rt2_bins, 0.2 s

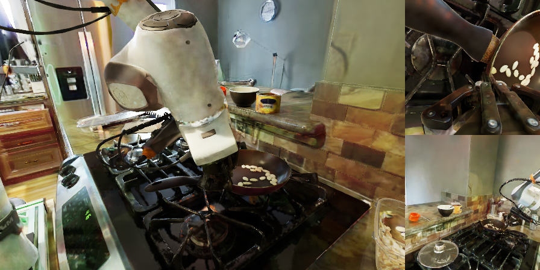R 448 -231 108, 40 11 -91, 86 29 42, 4. Camera 177 -539 384, 52 77 -36, 83 -56 -2

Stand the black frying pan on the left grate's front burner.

0 118 159 134 128 128 130 255
